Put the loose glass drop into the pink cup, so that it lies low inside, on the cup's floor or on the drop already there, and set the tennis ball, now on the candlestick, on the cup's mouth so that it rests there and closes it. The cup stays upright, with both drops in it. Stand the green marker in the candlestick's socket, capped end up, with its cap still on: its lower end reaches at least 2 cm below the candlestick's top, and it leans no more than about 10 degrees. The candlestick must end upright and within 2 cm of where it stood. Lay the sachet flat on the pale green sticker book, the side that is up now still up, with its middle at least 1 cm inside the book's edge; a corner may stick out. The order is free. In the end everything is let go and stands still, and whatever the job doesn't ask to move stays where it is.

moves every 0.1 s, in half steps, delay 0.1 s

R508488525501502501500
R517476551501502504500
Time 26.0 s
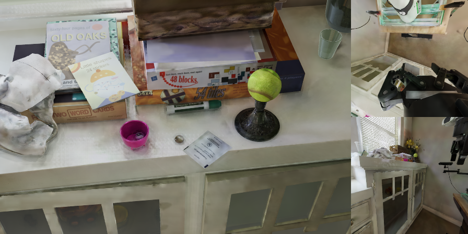C548 R452701282523597507411524460088e519614192

R525464576503504506500
R523466571
R522462576503502506500
R521460583
R524456595504502504500
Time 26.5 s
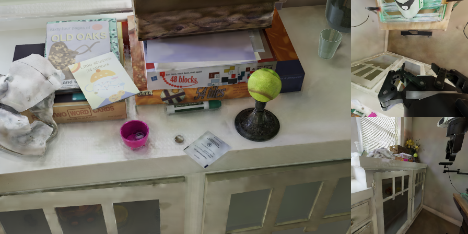C548 R456697291519598508410521463088e518613193

R518464575
R518464578503502503500
R521462583
R527458595503500503500
R520466576
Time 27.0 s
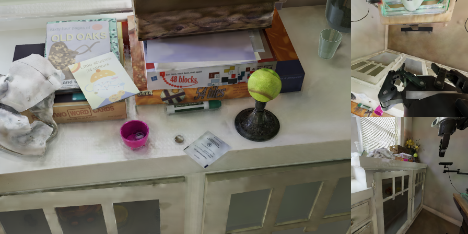C548 R459692302517598510408519465088e515611197

R521466581501502504500
R524464586503502503500
R528458596504502504500
R522466576
R524464581503500503500
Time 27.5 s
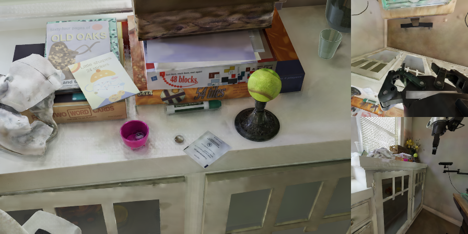C548 R463686316513599512407516467088e512608203

R525464585504500501500
R530458595504502501500
R524466578
R525466582501502501500
R527464586503500503500
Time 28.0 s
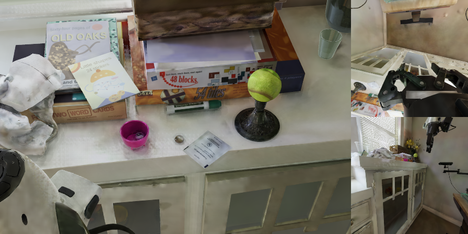C548 R467681328510599513406513469088e510606210

R532460598503502503500
R528468579
R527468583504502501500
R527466586
R531460596506500503500
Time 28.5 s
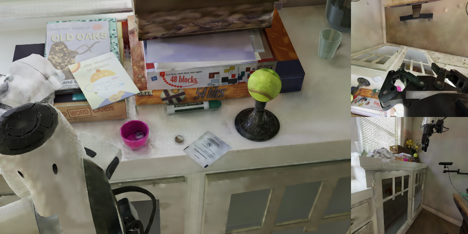C548 R471676341507599515405511472088e508605218

R527466578
R528466582503500503500
R527466586503502503500
R528462596504502504500
R521470578
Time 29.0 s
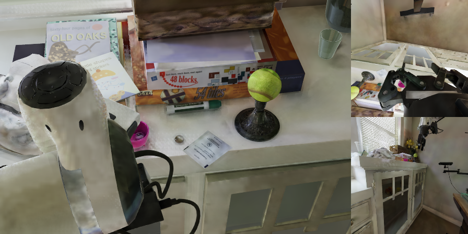C548 R476671353505598517404509473088e507604227

R522470582501502504500
R522468585501502507500
R525462593501502507500
R518468572500500508500
R517468576500500508500
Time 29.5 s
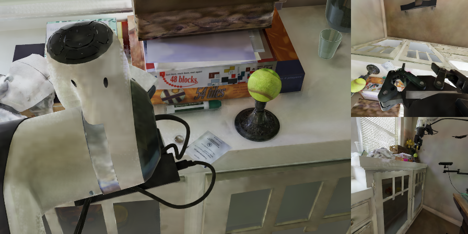C548 R481666367504598520403509476088e505605236

R518468578499500510500
R521462586499502510500
R517468568497500508500
R517468574497500508500
R517468579499500510500
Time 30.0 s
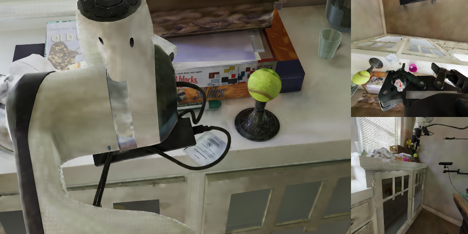C548 R485662380501598522403506478088e504606247

R521464589500502511500
R518470569500500508500
R520470574499500507500
R518468578499500507500
R518464583500500508500
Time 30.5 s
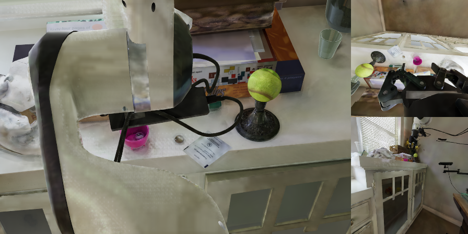C548 R489658392498597524402503480088e503610258

R515470572499500507500
R515474566499498507500
R511476559497498506500
R511476554499496504500
R508476548499496504500
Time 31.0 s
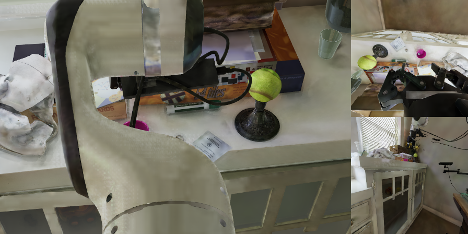C548 R492654403497597524402502481088e502616270

R507480541499496504500
R506482534500496506500
R506482531500498506500
R506484525500498506500
R504484524499496504500
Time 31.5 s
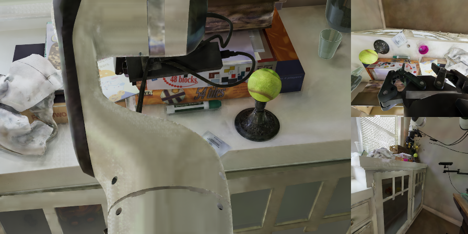C548 R494653409497597524402502481088e502621278

R504484524499496504500
R503486520499496504500
R501490516500496506500
R501492510500496506500
R500492506500498506500
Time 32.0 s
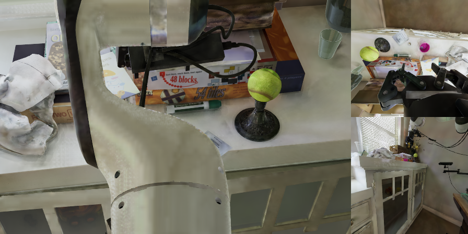C548 R495652412497597524402502481088e502625283

R499490501500498506500
R499490501500498506500
R501492501
R501496501
hold
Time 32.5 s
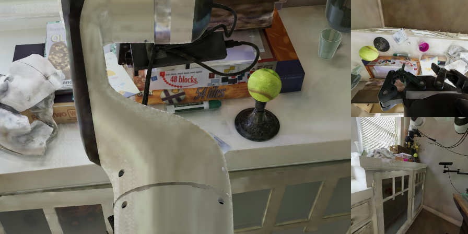C548 R495650412495597524402500480088e502626284

hold
hold
hold
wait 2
R517520489500488500500
R534542480500476500500
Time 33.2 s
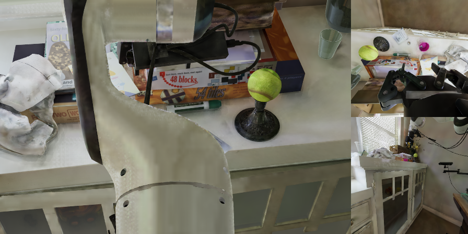C548 R495651413495597524402500479088e503626285

R550560473501470501500
R559572461501468504500
R559574449501466504500
R554570441501466504500
R548570438504466504500
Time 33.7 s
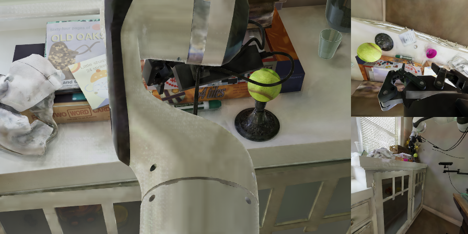C548 R504660413490597523407499462088e506623281

R543570441506466503500
R538568442506468503500
R524552451506476503500
R517546458506480503500
R511540463504482501500
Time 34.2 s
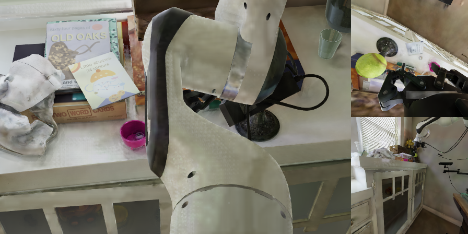C548 R515673406483596521418498443088e510618273

R509538466504484501500
R507534470504486501500
R506530472504490501500
R504524473504492501500
R503520475504492501500
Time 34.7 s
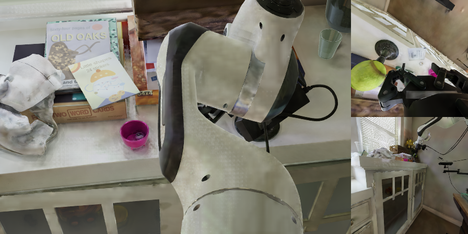C548 R518679404480596521424498435088e511617271

R500518475504492501500
R501518476504492501500
R501518476504494501500
R499514476
R496510479
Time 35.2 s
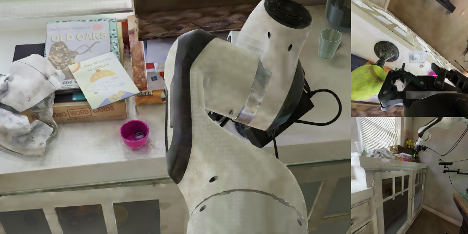C548 R520682403478595521427498432088e512616271

R493504479
R493502479
R493502479
R494504480
R494506477
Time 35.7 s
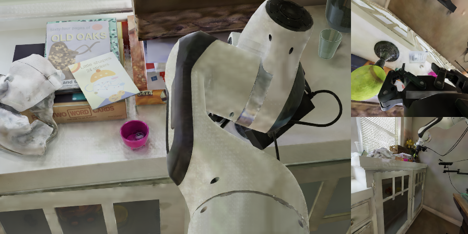C548 R519682403478595522427499431088e512616270

R496512479
R499516484
R499516493
R500512500
R501506504
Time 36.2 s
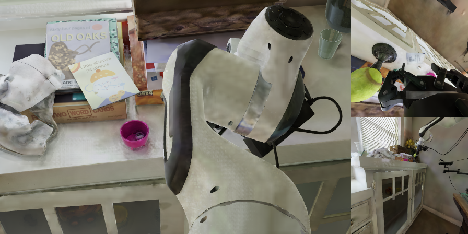C548 R519683400478595522427499431088e512614267

R501500507
R501498507
R501498507
R501498507
R501498507
R501498507
R501498507
R501500507
R501502504
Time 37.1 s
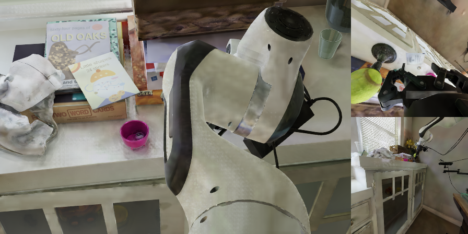C548 R519683400478595522427499431088e512614267

R501504504
hold
hold
hold
hold
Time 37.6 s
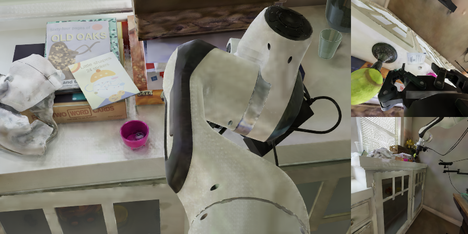C548 R519683401478595522427499431088e512614268

R499498496
R499498496
R497518497
R497534497
R496546499
R494550500
R496538501
R494530500
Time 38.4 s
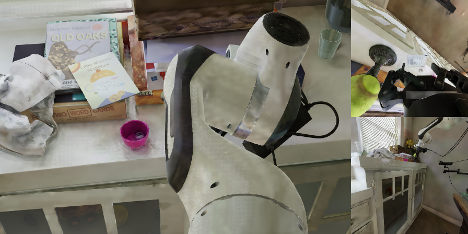C548 R519688401478595521428498431088e512615269

R494524500
R493522499
R493524499
R492526500
R492528500
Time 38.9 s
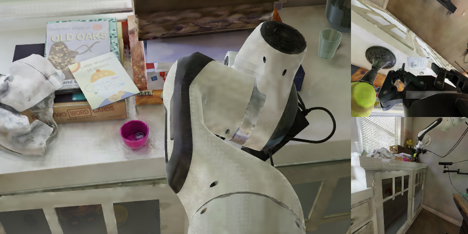C548 R519692401478595520428498431088e512616270

R493524501
R494518500
R496512499
R494508497
R494506497
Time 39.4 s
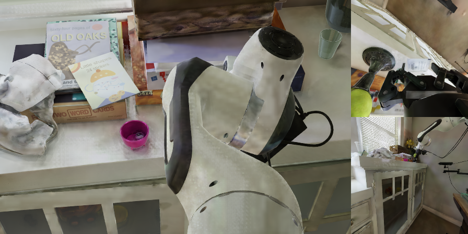C548 R519695402478595520428498431088e512616271

R494504494
R496502493
R496498493
R497494492
R497492494
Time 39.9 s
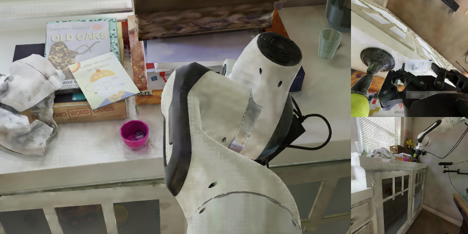C548 R518696402478595522427499431088e512616271

R499494496
hold
hold
hold
hold
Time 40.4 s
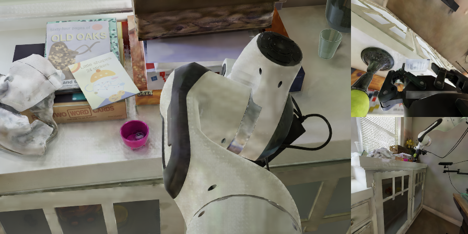C548 R518695401478595522428499431088e512615269

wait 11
R500502503499500499460
R500500503499500499460
R500500503500500500460
R500500503500500500460
R500500503500500500460
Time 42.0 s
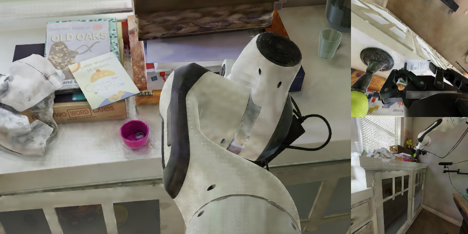C548 R518695401478595522428499431077e512615270

R500500503500500500460
hold
hold
hold
hold
R499472496
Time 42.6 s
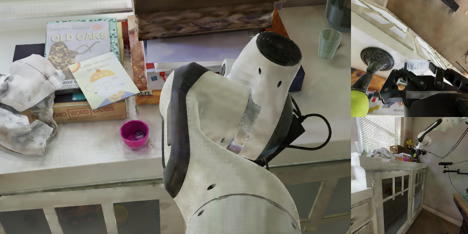C548 R518695402478595522428499431076e512616270

R496442493
R483404480499504499490
R470374467499508499490
R449360457497518497490
R436360450496526496490
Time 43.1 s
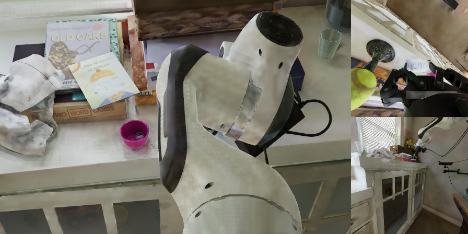C548 R515683402477594524427499432076e511615268

R419374462494532494490
R408390476494536494490
R411420498494534494490
R421444514494530494490
R433460527496528493490
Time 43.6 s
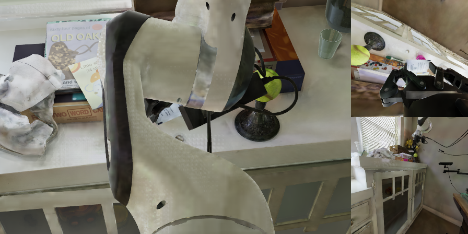C548 R498662399481595526416498445076e507611262

R463478525496520493490
R465486538496520493490
R460492548497522494490
R449490556497526494490
R462492544497520494490
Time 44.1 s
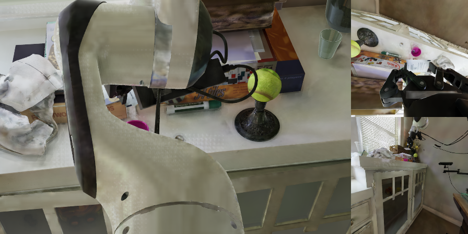C548 R486657404484595527410498456076e504614268

R462500549499520493490
R463508557500522494490
R457512565500526494490
R470508549500520494490
R473522552500520494490
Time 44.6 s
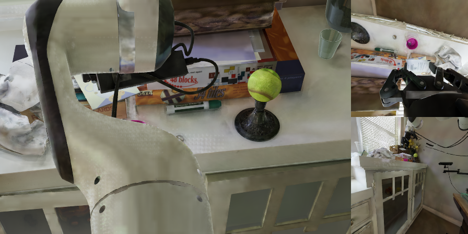C548 R474659415488595528405498468076e499622279

R477534554500520494490
R480540554500520494490
R487530544500516494490
R496530535500512494490
R504528527503510494490
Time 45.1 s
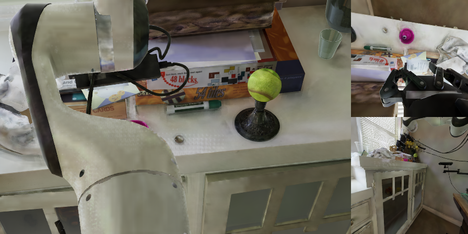C548 R467667423490595529403497476076e495632289

R510524518503508494490
R511520514503508494490
R511514511503506494490
R510512510503506494490
R510512510503506494490
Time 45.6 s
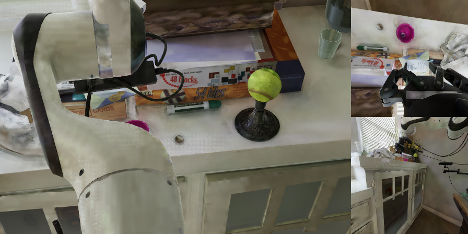C548 R466674426490595528403497477076e494636292

R510512510503506494490
R510512510504506493490
R510510510504506493490
R510506507503506494490
R513500504503506494490
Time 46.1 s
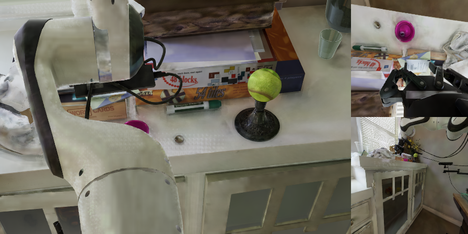C548 R465677428490596528403497477076e494637293

R514496503503506494490
R514492503504506496490
R514492503504506496514
R514492503503506494511
R513494499501506496511
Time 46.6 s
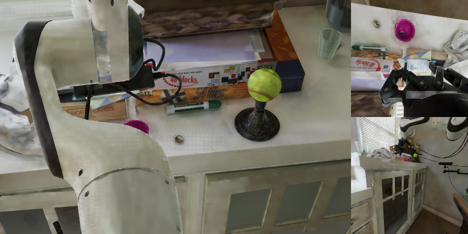C548 R465677429491595529403498478078e494638293

R508496497501504496507
R504496496
R500496494
R499498493
R500498494
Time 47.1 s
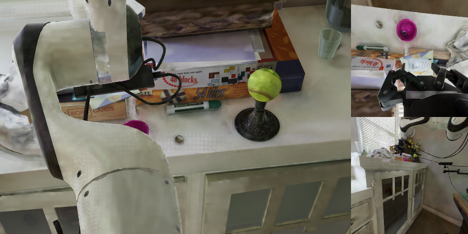C548 R467677429494595530402500480087e493637293

R501500496
hold
hold
hold
hold
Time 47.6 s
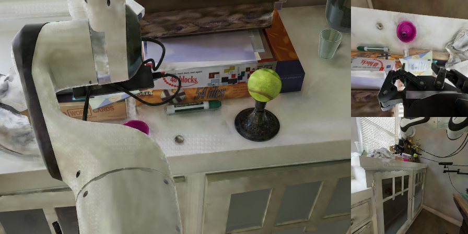C548 R467677428494595530402500480087e494636292

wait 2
R523474486494502500500
R545450469487504499500
R568450455483504500461
R581458451483504500461
R586476451483502500463
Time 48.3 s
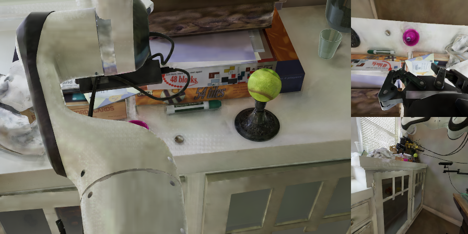C548 R472673425496597526402501482086e495636292

R564492459487498501479
R561504456484496501479
R561510451483496503484
R567512445482498501485
R555508453484496504500
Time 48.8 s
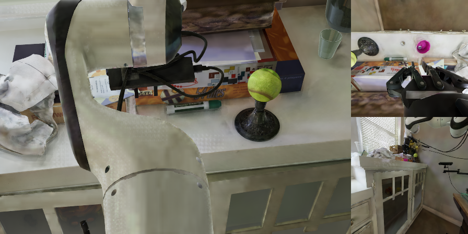C548 R488670418499598518401502486033e500632289

R548510455487496504500
R535514459487496504500
R530516462487496504500
R523514466489494506500
R518512470490494507500
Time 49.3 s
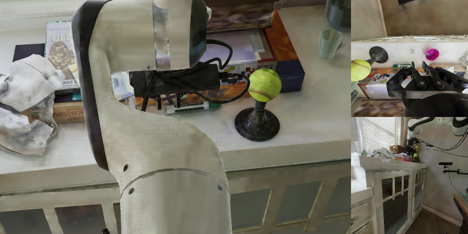C548 R498672413501599513401503489033e503629287

R514508475492494506500
R511506477492494506500
R509504477493494507500
R509504480493494507500
R510506479493494507500
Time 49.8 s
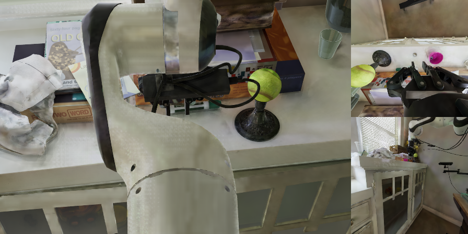C548 R502674410502600509401503489033e504627286

R504504482493494507500
R499500484496494507500
R496498487496492507500
R492498489496492507500
R493498490496492507500
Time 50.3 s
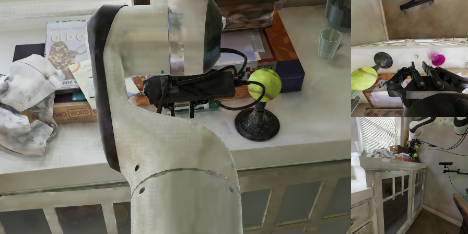C548 R504675409502600508401503489033e504627285

R493498490496494507500
R493498493497494508500
R493496496499496507500
R496496499
R497498500
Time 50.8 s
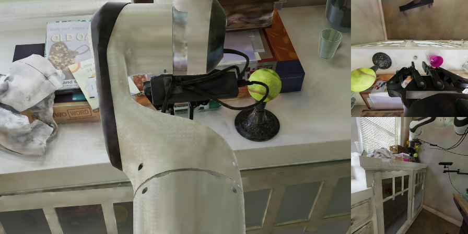C548 R504675407499600506401500486033e505627285

R496500501
R497500503
hold
hold
hold
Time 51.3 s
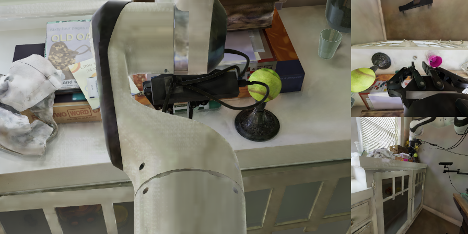C548 R503675407498600506401499486033e505626285

hold
R500528506
R499552507
R499554507
R499562510
R499558510
R499554510
R499548507
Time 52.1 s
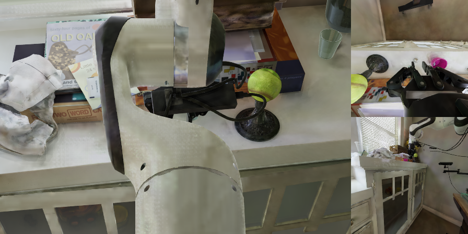C548 R503683407498600505401499486033e505626285

R499542507
R500534506
R500530506
R500526506
R500526506
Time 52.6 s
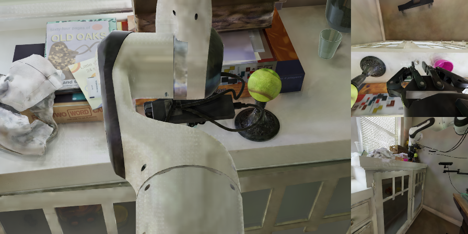C548 R503690408498600505401499486033e505626285

R500526506
R500522506
R500516506
R500512506
R500508506
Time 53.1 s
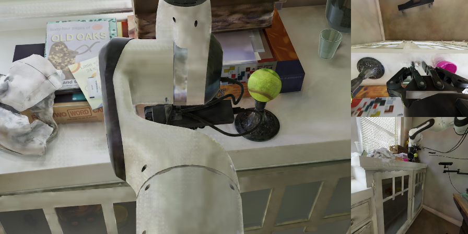C548 R503693408498600505401499486033e505626285

R500508506
R500508506
R500506503
R500504500
hold
